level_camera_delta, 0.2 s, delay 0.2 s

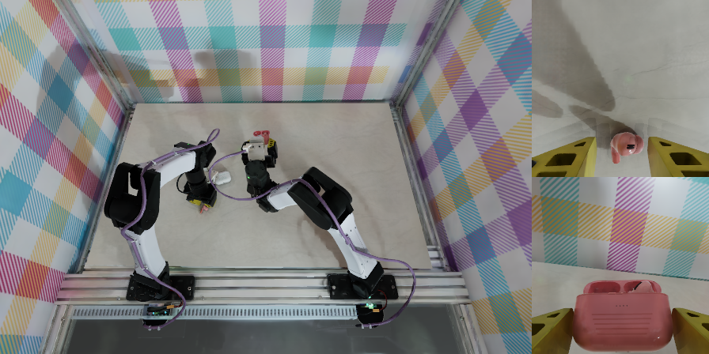R -29 810 607, 7 0 100, 98 -17 -7, 60. L -227 919 426, 0 98 -18, 97 -5 -25, 32. Camera 942, -1 87 50, 100 1 0

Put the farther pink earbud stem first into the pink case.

R500500500500500500459 L500506492498501500499
